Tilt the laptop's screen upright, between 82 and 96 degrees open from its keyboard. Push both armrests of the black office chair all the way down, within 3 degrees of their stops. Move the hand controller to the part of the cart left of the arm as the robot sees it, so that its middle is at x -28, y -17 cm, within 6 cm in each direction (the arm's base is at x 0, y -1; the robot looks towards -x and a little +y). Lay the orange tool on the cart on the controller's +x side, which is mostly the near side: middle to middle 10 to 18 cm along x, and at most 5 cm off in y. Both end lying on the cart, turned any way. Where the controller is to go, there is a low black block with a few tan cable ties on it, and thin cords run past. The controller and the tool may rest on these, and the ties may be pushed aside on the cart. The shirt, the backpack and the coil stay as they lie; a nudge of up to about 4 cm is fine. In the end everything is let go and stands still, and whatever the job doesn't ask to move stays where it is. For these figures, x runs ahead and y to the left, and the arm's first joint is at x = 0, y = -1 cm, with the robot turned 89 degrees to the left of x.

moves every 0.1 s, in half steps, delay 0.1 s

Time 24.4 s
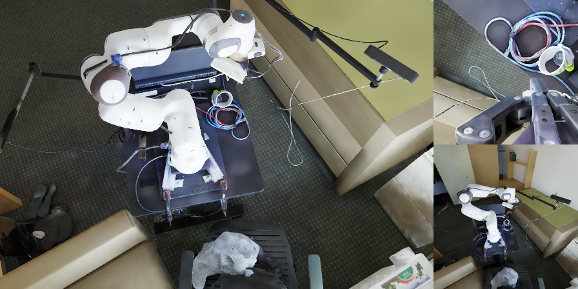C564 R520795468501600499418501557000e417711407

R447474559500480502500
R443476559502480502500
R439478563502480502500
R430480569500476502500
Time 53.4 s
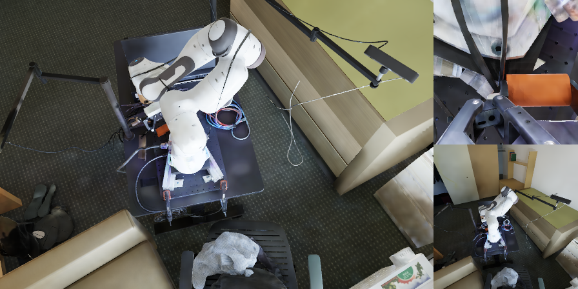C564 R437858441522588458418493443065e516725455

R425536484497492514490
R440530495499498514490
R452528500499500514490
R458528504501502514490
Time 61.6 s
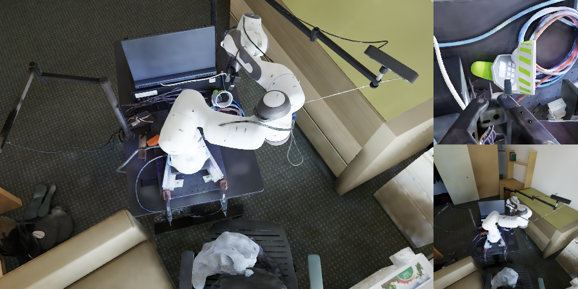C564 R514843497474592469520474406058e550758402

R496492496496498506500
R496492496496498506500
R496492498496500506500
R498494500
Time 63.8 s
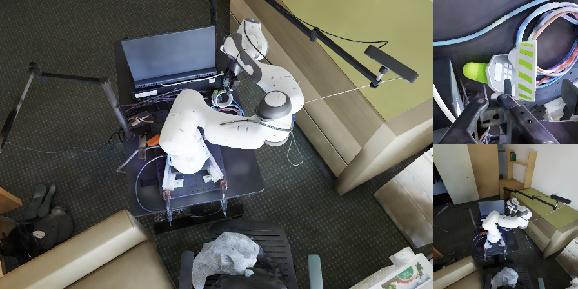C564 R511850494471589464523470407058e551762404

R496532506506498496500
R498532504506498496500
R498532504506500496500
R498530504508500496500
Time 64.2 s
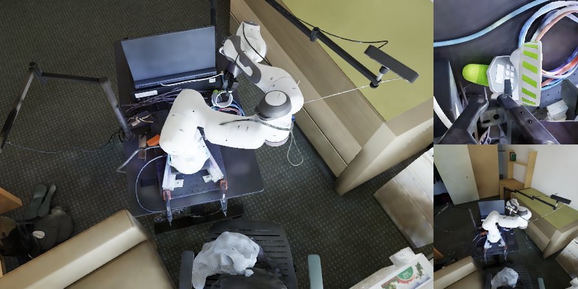C564 R511853493471589464523470407058e551763404

R500524506508500496500
R500518506508500496500e498488498
R500516508506500496500
R502514506506500496500
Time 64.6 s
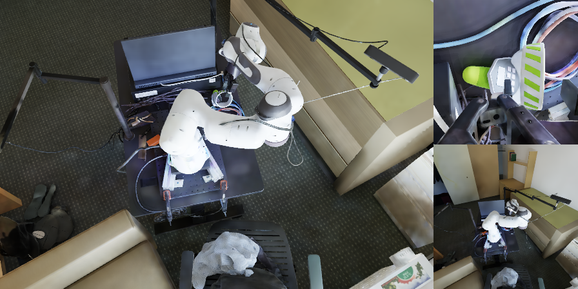C564 R510854493471589465523470407058e551763404

R502514504506500496500
R504512502504498496500
R504506498
R506502498
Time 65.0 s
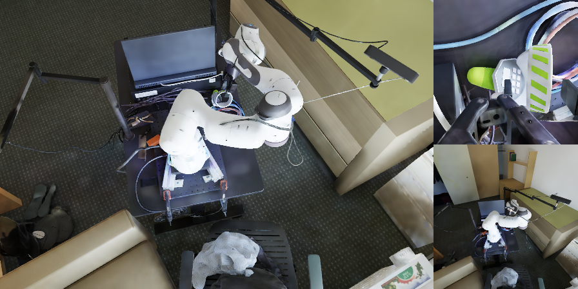C564 R510856494471590467523472407058e551762404

R506498498
R504498498
hold
hold
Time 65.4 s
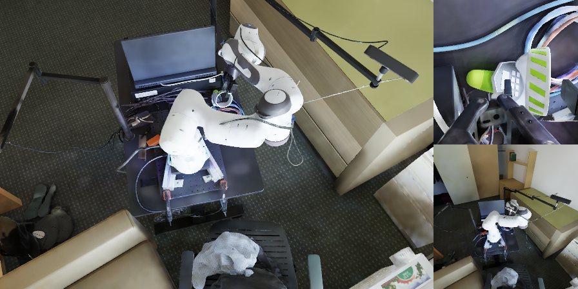C564 R511855494473590466523472407058e551761404

hold
hold
hold
R498500502500502502460
R498500502500502502460
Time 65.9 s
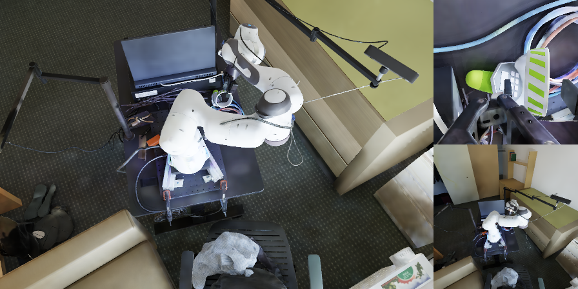C564 R511855494473590466523472407054e551761404

R498500502500502502460
R498500502500502502460
R498500502500502502466
R498500502500500502476
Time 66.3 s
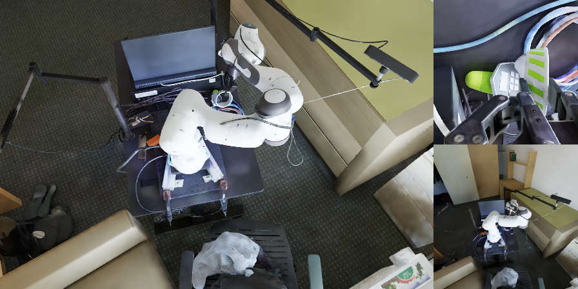C564 R511856494473590466523472407025e551761404

R498500502500500502476
R498500502500500502476
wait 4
R498478494500504500490
R499454486
R486422469500510500490
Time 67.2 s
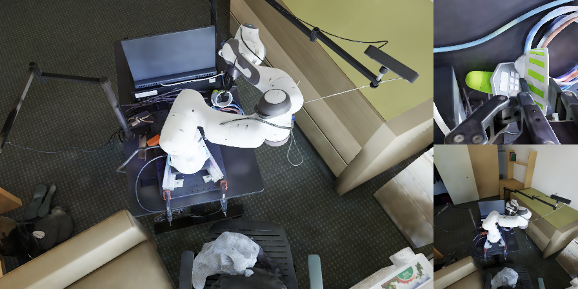C564 R510853494471590468522473406025e550760401

R474398453500512498490
R451414439498514494490
R435440433496512492490
R421468430494512492490
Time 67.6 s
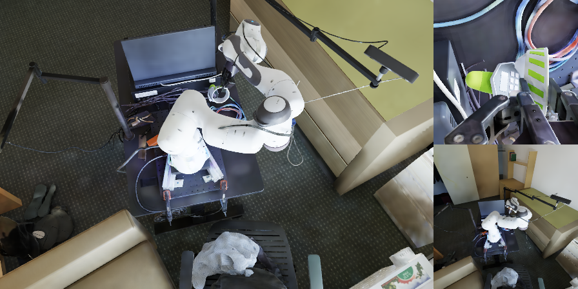C564 R503842489467590471516475404025e549759395

R435482447494508492490
R430488454496510492490
R426488460496510492490
R418488458498512492490
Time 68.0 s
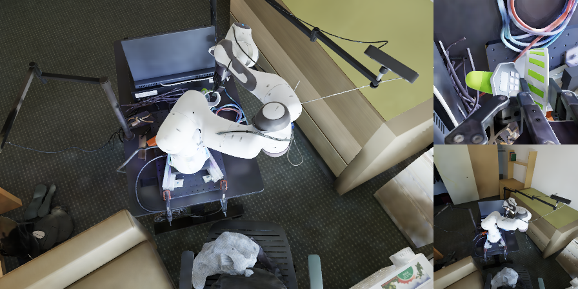C564 R494841483466589470513473405025e548758391

R434490463498510492490
R432490462500510494490
R428490464500510494490
R418490464500512494490
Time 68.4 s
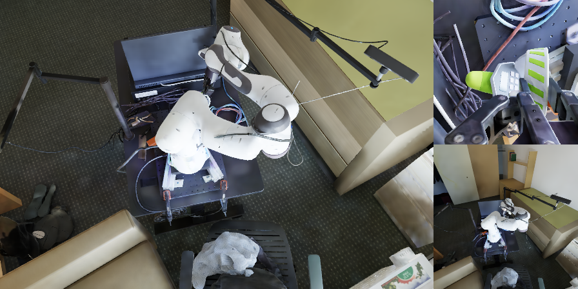C564 R482840479465589471509473404025e548758389

R434490469500510494490
R429492470500508494490
R425492472500506494490
R415494472500504494490
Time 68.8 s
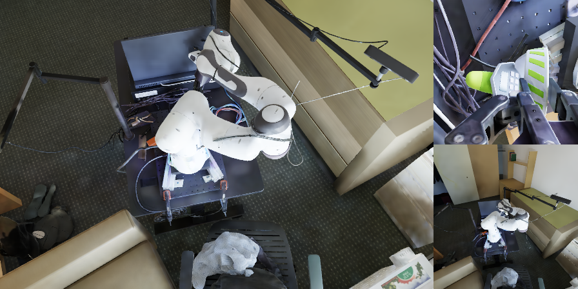C564 R471840475464589472506473404025e548758389

R431494476500504492490
R427496480500502492490
R423498484500502492490
R413500484502500492490
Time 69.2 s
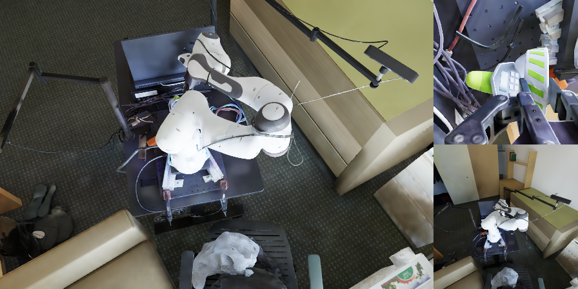C564 R459839471463589472505472404025e549758392

R431502488503500490490
R429504488503500490490
R425506488503502490490e506498572
R415508486502502492490e506500584
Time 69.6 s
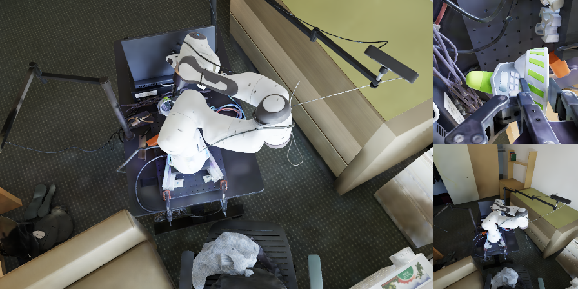C564 R446838469464589472505472404025e550758402

R431508488502502492490
R427508488502500494490
R422508490504502494490
R413508488504502494490
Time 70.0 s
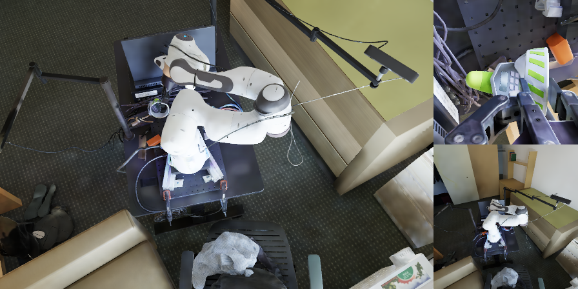C564 R436838467465589471505471404025e550758412

R427508488504502494490
R436520489502500494490
R448530493504502494490e486508575
R464532498504502494490e489508560
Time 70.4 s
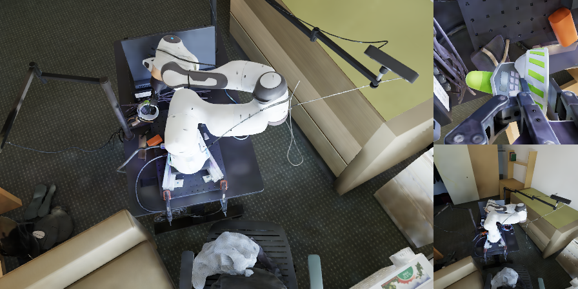C564 R425840465465589471506471404025e549759423

R474534503504502494490
R482534505
R486532505
R488530505
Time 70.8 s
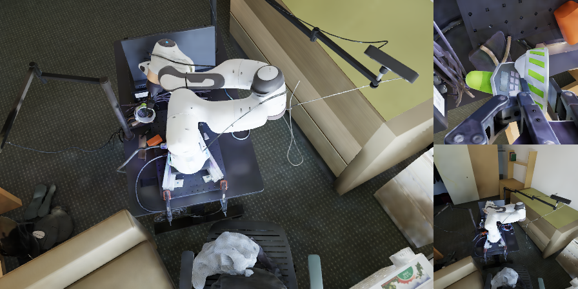C564 R422845464466589471505471405025e548760430

R492522506
R492520506
R494520506
R494522504
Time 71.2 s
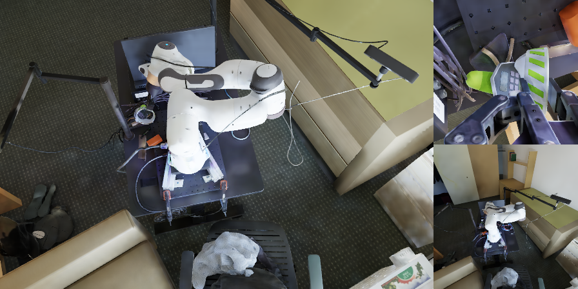C564 R421847465466589471505471405025e547761431

R494522504e497508516
R494516504e497506514
R494510504
R492504504
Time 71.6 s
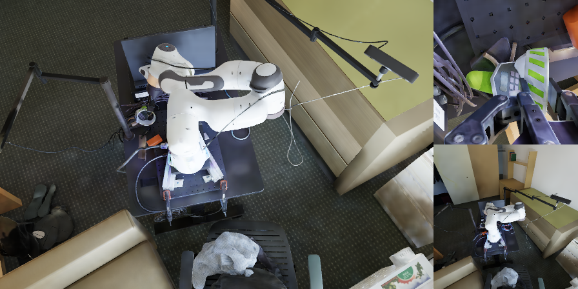C564 R421850464466590471505471405025e547762432

R492504504
R492504504
R492504504
R494504504
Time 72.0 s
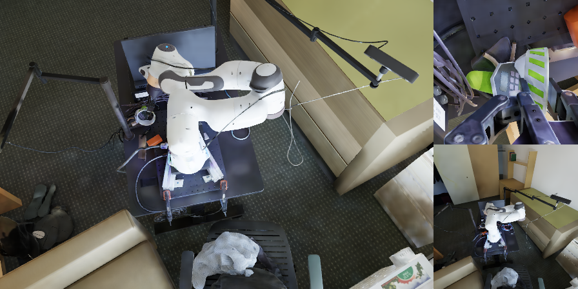C564 R421850465466590472504472404025e547762433

R498504502
R500502500
R504502500
R504502500
